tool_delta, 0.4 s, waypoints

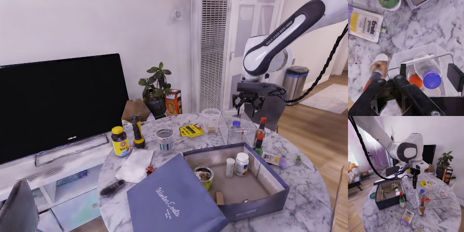R 330 379 736, 0 100 0, -95 0 31, 61. Camera 600, -2 45 89, 100 5 0

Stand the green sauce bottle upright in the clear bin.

R603442449501500496499
